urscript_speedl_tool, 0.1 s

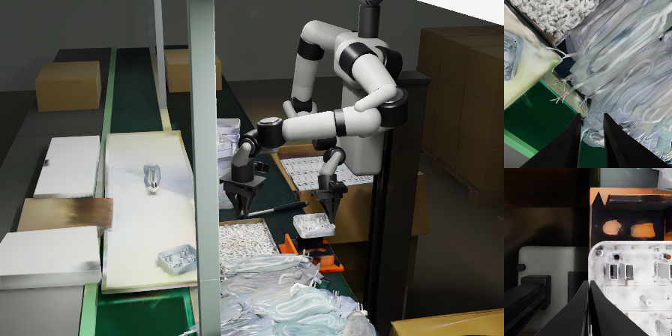R 237 846 1666, 10 88 -46, -98 0 -20, 2. L -23 702 1433, 0 100 0, 88 0 -48, 19. Camera 944, 0 38 93, 100 0 0

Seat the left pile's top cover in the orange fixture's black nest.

speedl(in_tool([0.000, 0.000, 0.000, 0.00, 0.00, 0.00]), a=5) # right
rq_move(255) # right
speedl(in_tool([0.000, 0.000, 0.000, 0.00, 0.00, 0.00]), a=5) # left
rq_move(200) # left
